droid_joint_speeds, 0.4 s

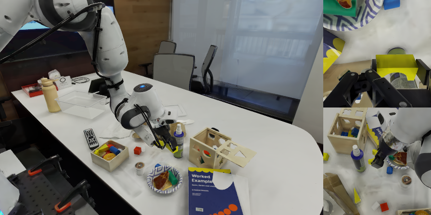R joints -11 49 -1 -119 11 189 -6, 615 -149 111, 34 -10 -94, 30 95 0, 61. Camera 39 -579 669, 69 57 -44, 63 -77 -1

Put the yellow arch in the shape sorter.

[0.00, -0.01, 0.00, 0.00, 0.00, 0.00, 0.00, 0.76]
